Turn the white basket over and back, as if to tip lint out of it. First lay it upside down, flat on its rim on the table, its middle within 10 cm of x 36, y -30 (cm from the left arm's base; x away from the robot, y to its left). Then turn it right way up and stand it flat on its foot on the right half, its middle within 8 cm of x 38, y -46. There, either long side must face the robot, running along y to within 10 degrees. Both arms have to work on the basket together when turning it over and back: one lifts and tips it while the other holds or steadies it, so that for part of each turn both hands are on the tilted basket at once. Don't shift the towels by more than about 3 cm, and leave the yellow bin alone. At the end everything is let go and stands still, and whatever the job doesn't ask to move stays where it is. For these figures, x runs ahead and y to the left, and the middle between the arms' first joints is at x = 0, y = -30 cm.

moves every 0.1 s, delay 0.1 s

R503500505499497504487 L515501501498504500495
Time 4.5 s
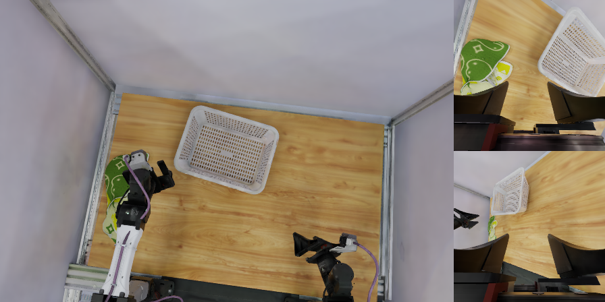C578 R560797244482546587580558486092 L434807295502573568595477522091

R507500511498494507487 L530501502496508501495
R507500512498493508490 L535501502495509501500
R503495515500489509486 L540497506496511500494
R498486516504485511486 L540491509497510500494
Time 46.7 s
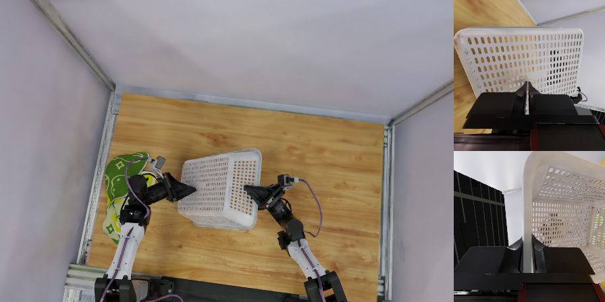C578 R510780283439473574461592502012 L468805283585530544538408488000

R497496497 L504499497
R497496497 L504499496
R497496497 L504499496
R497496497 L504499496
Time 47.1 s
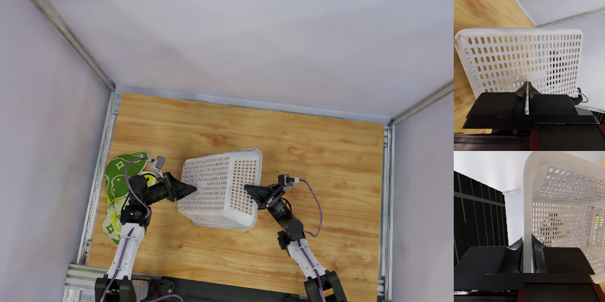C578 R510780283439472574461592502012 L468805283584530545539409488000

R497496497 L503500496
R497496497 L502501497
R498497497 L502501497
R498497497 L502501497
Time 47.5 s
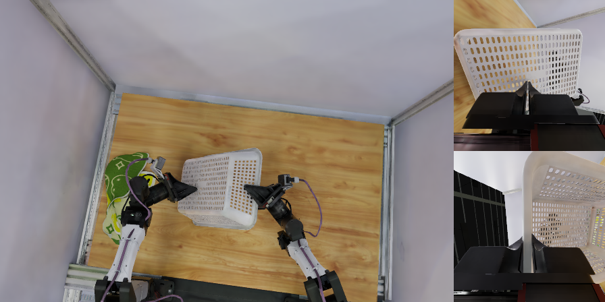C578 R509780283439472574461592502012 L469805283584530546540409487000

R498497497 L502502497
R498497497 L502502497
R498497498 L501502497
R498497498 L501502497
R499497498 L501501497
R499497498 L502501498
R499497498 L501501498
R499497498 L501501498
R499498498 L502501498
R499498498 L502501498
R499498499 L501501498
R499498499 L501501498
R499498499 L501501498
L501501498
L501501498
L501501498
L504503498
L507504498
L509505498
L509505498
L508505498
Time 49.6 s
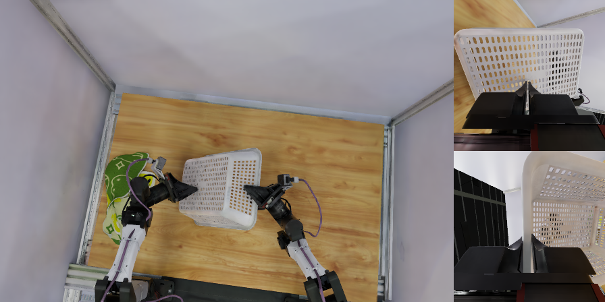C578 R509779283439471574460592503013 L469805283584530546539409487000

L507505497
L507505497
L506505497
L506506497
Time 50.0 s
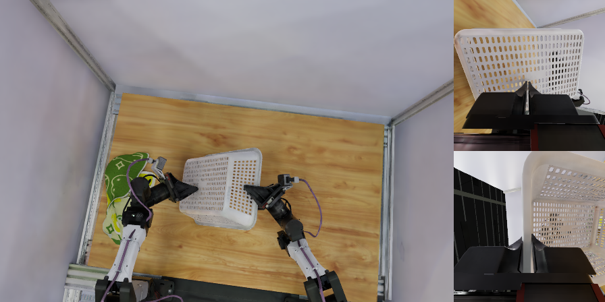C578 R509779283439471574461592504013 L469805284583529547539409487000

L506506497
L506506496
L506506496
L506506496
L506506496
L506506497
L506506496
L506506496
R499481499498499493490 L511492496
R499461499497500486490 L516479496
R499448498497500479490 L522472496498502500500
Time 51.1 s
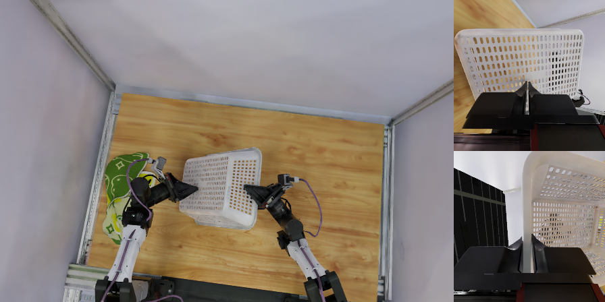C578 R509777283437474574464593502013 L470804284583530548540409487000

R501442496497501476490 L527467495498503499500
R501451496497501474490 L527473496498503499500
R501465497496501474490 L526485496497502499500
R501478498494501472490 L529496495496501500500
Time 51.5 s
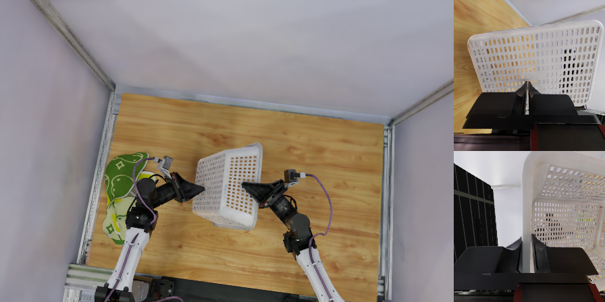C578 R507760283433491574488599502015 L477796282584529546539409485000

R501484497494502472490 L531502495497501500500
R502488496495502471490 L534504495
R502492495497502471490 L536505496
R504501496497502472490 L539512497
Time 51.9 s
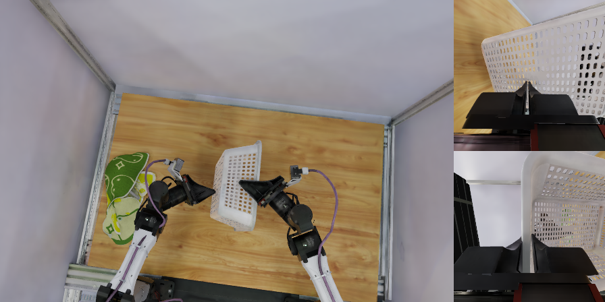C578 R506753282434513574515599496015 L487796279584530545540409486000

R505512499496501474490 L541520499
R504521501495501478490 L536522501
R504527501495500479490 L536522502
R504528501495499480490 L537517504502498498500
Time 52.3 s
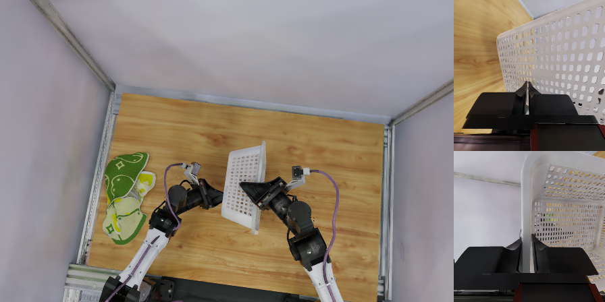C578 R507754281441529575537593493015 L499804276584534542542410490000

R505526501496499481490 L537512506504498497500
R507528501495499478490 L533507508505497496500
R508533500495498475490 L528501510506497495500
R511538500494498472490 L505492514507496495500
